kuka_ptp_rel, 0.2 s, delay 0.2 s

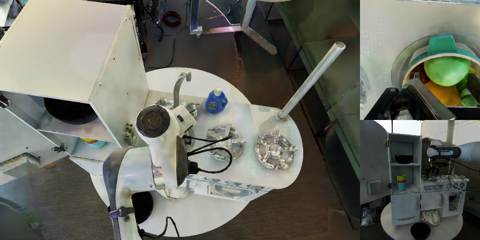R joints -4 33 12 -54 -13 99 13, 764 19 471, 25 -7 -97, 13 99 -4, 68. Camera 479 -10 1210, 45 0 -89, 0 -100 0

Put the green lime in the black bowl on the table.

PTP_REL {A1 -0.01, A2 0.22, A3 0.02, A4 0.15, A5 0.00, A6 -0.06, A7 -0.11}
GRIP(67.8)
